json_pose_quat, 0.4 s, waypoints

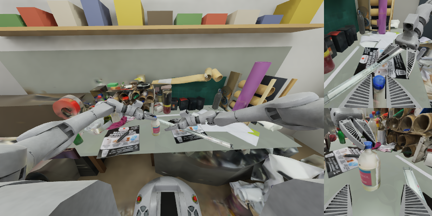R 474 -22 125, 34 81 -48, 92 -39 -1, 118. L 493 93 190, 24 -83 -50, -96 -28 0, 29. Base. Camera -122 25 651, 86 1 -51, 0 -100 -2
{"right": {"position": [0.474, -0.022, 0.125], "rotation": [0.284, -0.720, -0.471, -0.423], "gripper": 0.118}, "left": {"position": [0.493, 0.093, 0.190], "rotation": [0.300, 0.692, -0.522, 0.399], "gripper": 0.029}, "base": [0.000, 0.000, 0.000]}

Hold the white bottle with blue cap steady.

{"right": {"position": [0.484, 0.072, 0.096], "rotation": [0.305, -0.694, -0.472, -0.450], "gripper": 0.120}, "left": {"position": [0.492, 0.093, 0.190], "rotation": [0.301, 0.692, -0.522, 0.398], "gripper": 0.000}}
